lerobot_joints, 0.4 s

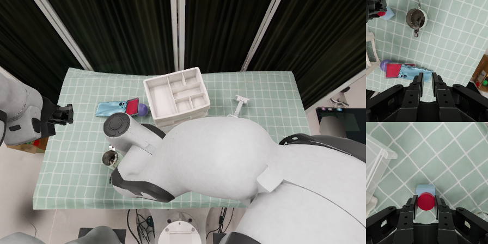R joints 10 18 36 -137 -19 149 148, 328 122 77, -2 0 -100, -75 66 1, 26. L joints -27 -44 36 -154 29 124 106, 382 319 300, 19 0 -98, -30 95 -6, 15. Camera 166 -40 848, 38 0 -93, 3 -100 1
{"right_j1.pos": 10.5, "right_j2.pos": 17.8, "right_j3.pos": 36.1, "right_j4.pos": -136.8, "right_j5.pos": -19.3, "right_j6.pos": 149.0, "right_j7.pos": 148.3, "right_grip.pos": 31, "left_j1.pos": -26.8, "left_j2.pos": -44.2, "left_j3.pos": 35.7, "left_j4.pos": -153.9, "left_j5.pos": 28.5, "left_j6.pos": 123.7, "left_j7.pos": 105.5, "left_grip.pos": 17}

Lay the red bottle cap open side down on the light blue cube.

{"right_j1.pos": 13.8, "right_j2.pos": 19.0, "right_j3.pos": 32.6, "right_j4.pos": -136.6, "right_j5.pos": -20.6, "right_j6.pos": 151.0, "right_j7.pos": 149.3, "right_grip.pos": 1, "left_j1.pos": -25.2, "left_j2.pos": -43.3, "left_j3.pos": 35.3, "left_j4.pos": -154.7, "left_j5.pos": 31.1, "left_j6.pos": 123.6, "left_j7.pos": 105.2, "left_grip.pos": 17}
